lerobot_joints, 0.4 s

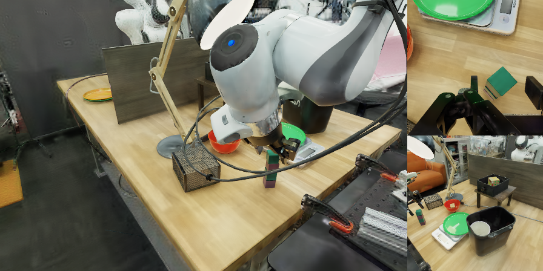R joints 19 11 20 -150 -49 131 -23, 317 139 102, 13 -57 -81, -97 -23 0, 60. Camera 29 567 434, 69 -53 -49, -61 -79 -2
{"j1.pos": 18.8, "j2.pos": 10.8, "j3.pos": 20.5, "j4.pos": -150.3, "j5.pos": -48.9, "j6.pos": 131.1, "j7.pos": -22.7, "grip.pos": 68}

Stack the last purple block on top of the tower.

{"j1.pos": 19.4, "j2.pos": 8.1, "j3.pos": 22.1, "j4.pos": -150.2, "j5.pos": -45.6, "j6.pos": 129.0, "j7.pos": -25.3, "grip.pos": 69}
